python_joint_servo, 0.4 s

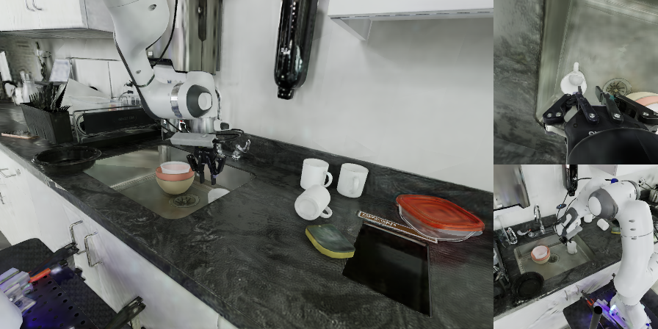R joints 5 26 1 -118 -11 144 0, 589 42 135, 1 -11 -99, -23 97 -11, 36. Camera 14 -457 493, 80 48 -36, 54 -84 8
arm.servo_j([0.080, 0.449, 0.020, -2.066, -0.194, 2.514, -0.005])
arm.gripper.move(0.036)

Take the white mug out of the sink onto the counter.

arm.servo_j([0.046, 0.470, 0.038, -2.046, -0.158, 2.525, -0.062])
